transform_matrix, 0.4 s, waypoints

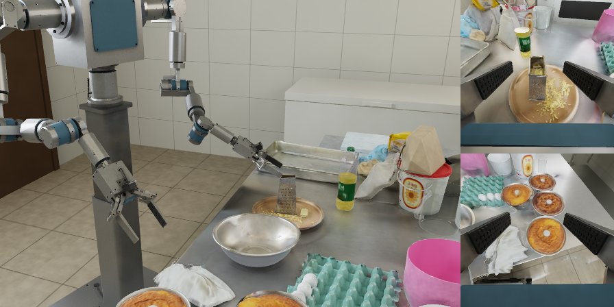R 629 -412 265, 74 -2 -67, -1 -100 1, 93. L 594 334 181, 75 40 -53, 48 -88 0, 91. Base. Camera 1385 -1140 862, -54 77 -34, 82 58 0
right matrix: 0.670 -0.012 0.743 0.629 0.001 -1.000 -0.017 -0.412 0.743 0.013 -0.669 0.265; gripper: 0.093
left matrix: 0.463 0.477 0.747 0.594 0.254 -0.879 0.403 0.334 0.849 0.003 -0.528 0.181; gripper: 0.091
base: 0.000 0.000 0.000

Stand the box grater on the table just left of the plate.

right matrix: 0.670 -0.012 0.742 0.628 0.002 -1.000 -0.017 -0.412 0.742 0.013 -0.670 0.265
left matrix: 0.464 0.486 0.741 0.600 0.258 -0.874 0.412 0.339 0.848 0.000 -0.531 0.167; gripper: 0.068
base: 0.000 0.000 0.001
